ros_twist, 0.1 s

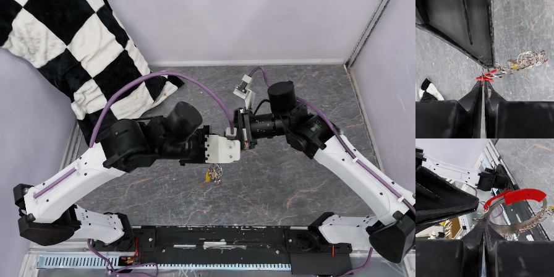R 171 1 323, 3 95 -32, 48 -29 -83, 1. L 163 32 335, 33 -64 -69, -90 0 -43, 2. Camera -164 9 963, 49 3 -87, 1 -100 -3

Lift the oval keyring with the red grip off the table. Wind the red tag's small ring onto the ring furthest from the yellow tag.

right_twist: {linear: {x: -0.004, y: 0.002, z: 0.004}, angular: {x: 0.00, y: 0.00, z: 0.00}}
right_gripper: {position: 0.000}
left_twist: {linear: {x: -0.001, y: 0.006, z: 0.002}, angular: {x: -0.16, y: -0.01, z: -0.10}}
left_gripper: {position: 0.000}
